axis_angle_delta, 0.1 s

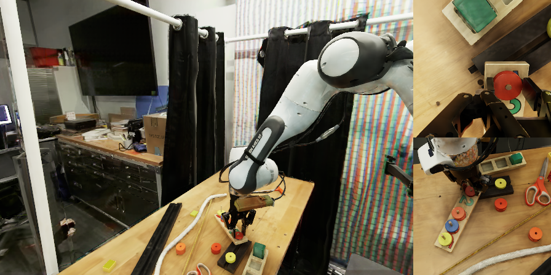R 539 -59 45, -6 10 -99, 41 91 7, 35. Camera 138 476 597, 70 -67 -24, -69 -72 -3

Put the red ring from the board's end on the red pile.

position: -0.1 0.1 0.7; rotation: 0.93 0.02 0.36 0.1; gripper: 0.0
